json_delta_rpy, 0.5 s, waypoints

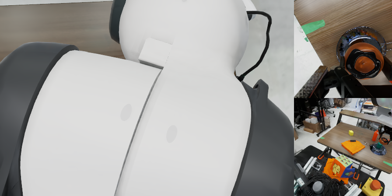R 579 -185 114, 0 -2 -100, 34 94 -1, 60. Camera 88 -87 930, 47 0 -88, 1 -100 0

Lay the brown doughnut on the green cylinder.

{"arm": {"position": {"x": 29.3, "y": 7.3, "z": -22.2}, "rotation": {"roll": 1.3, "pitch": 0.3, "yaw": 0.2}, "grip": 0.23}}
